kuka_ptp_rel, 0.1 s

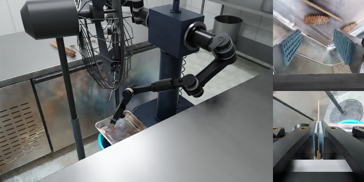R joints -9 29 -120 82 33 50, 417 -30 742, 40 68 -61, 31 -73 -61, 1. L joints 39 101 -38 131 -39 -17, 461 -60 369, 34 -31 -89, 70 72 2, 52. Camera 1024 1099 1522, -46 -69 -56, -83 56 0

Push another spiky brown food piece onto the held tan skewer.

R: GRIP(0.0)
L: PTP_REL {A1 -0.06, A2 0.02, A3 0.17, A4 -0.23, A5 -0.01, A6 0.18}
L: GRIP(53.1)
